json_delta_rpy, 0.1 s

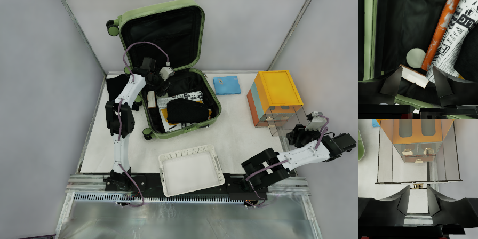R 191 -496 193, 84 2 -54, 1 -100 -2, 39. L 516 142 130, 40 -44 -80, -82 -56 -10, 75. Camera -161 2 956, 49 3 -87, 1 -100 -3

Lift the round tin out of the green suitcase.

{"right": {"position": {"x": 0.3, "y": -0.1, "z": 0.3}, "grip": 0.00}, "left": {"position": {"x": 4.3, "y": 2.6, "z": -5.2}, "rotation": {"roll": -0.2, "pitch": 0.4, "yaw": -0.1}, "grip": 1.00}}
